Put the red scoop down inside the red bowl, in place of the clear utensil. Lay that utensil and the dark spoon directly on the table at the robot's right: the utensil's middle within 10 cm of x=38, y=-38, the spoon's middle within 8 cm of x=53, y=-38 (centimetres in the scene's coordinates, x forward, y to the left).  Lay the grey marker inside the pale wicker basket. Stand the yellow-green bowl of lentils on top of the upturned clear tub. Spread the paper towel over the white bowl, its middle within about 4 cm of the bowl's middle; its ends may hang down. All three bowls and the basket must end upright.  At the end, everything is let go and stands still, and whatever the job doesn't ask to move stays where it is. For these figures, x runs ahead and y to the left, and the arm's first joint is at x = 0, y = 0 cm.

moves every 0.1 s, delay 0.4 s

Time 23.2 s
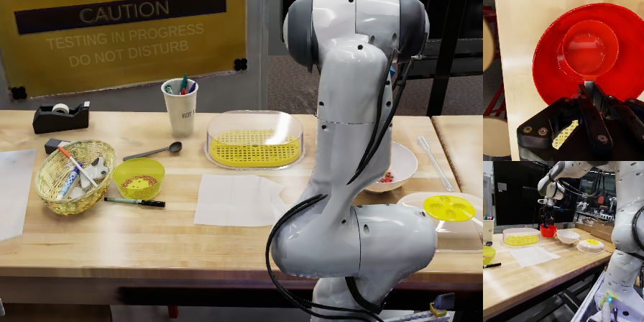C536 R557716587489599496508497400015e544605479

R493491499503498503500
R495490499502498502500
R497490497
R498492496
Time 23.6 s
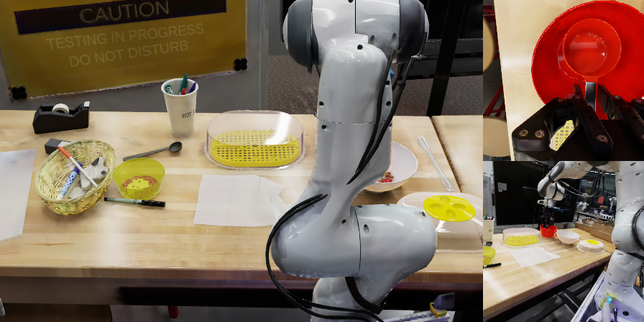C536 R556717587489599497509498400027e544605479

R498495496
R499498496
R499501498
R499502499
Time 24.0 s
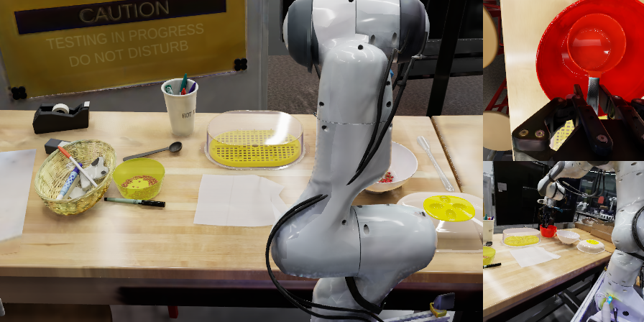C536 R555716588487599499510500401027e544605478

hold
R500489501
R502477501
R494458499
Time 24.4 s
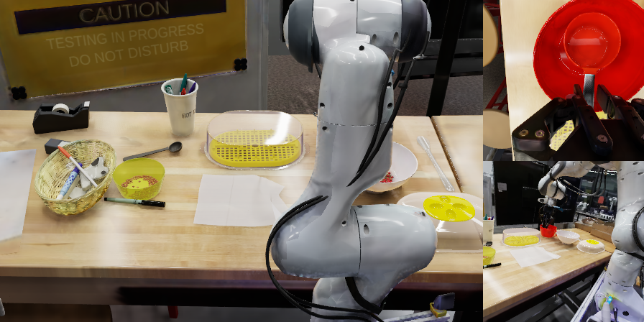C536 R555714587487599499511501401027e544604477

R487443496
R467444491497502498507
R451451486494504496507
R435464481492505494505
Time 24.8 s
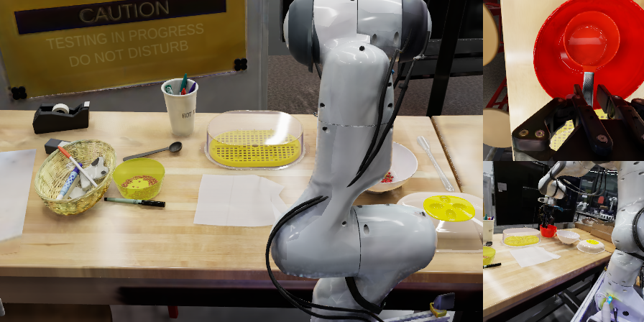C536 R554712586486599500511501401027e544603476

R427473479492505493500
R425482479492506493500
R426487479492506493500
R428492479492507492500
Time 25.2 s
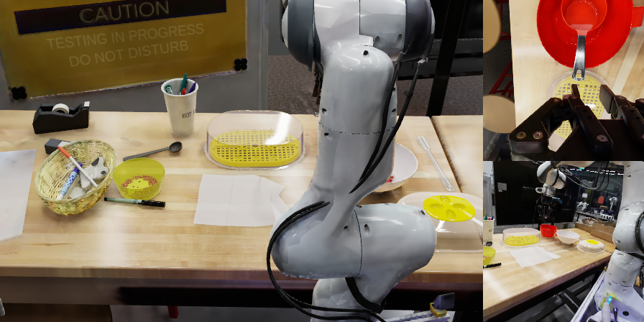C536 R543697583484599498511500401034e542599469

R429496480492507492500
R428499482493507491500
R428501484493507491500
R427507487492507491500
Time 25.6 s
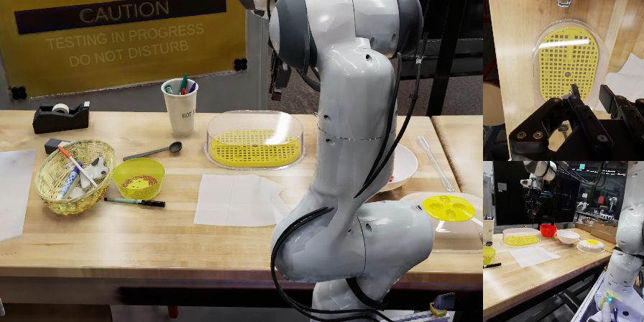C536 R515691575486599491508492401034e538597465

R427512489492507491500
R427518492493507491500
R426522494494506491500
R427526495494506492500
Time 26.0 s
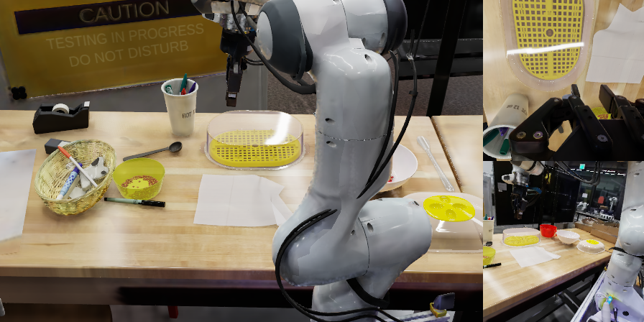C536 R490690566489598485504485401034e532598464

R427529495495506492500
R439527499495506492500
R449524502496505492500
R471516509497504493500
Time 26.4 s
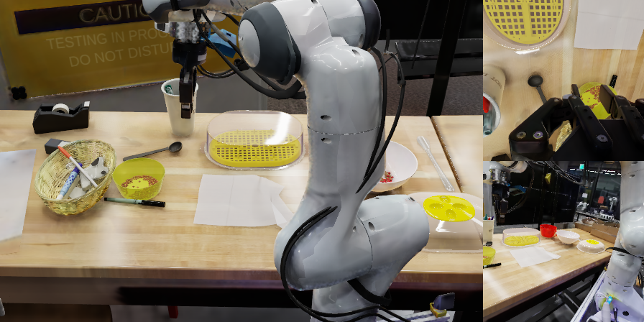C536 R465695558492597478500478402034e525601469

R488509513499504494500
R500504516500504495500
R505501515501503495500
R506500513501503495500
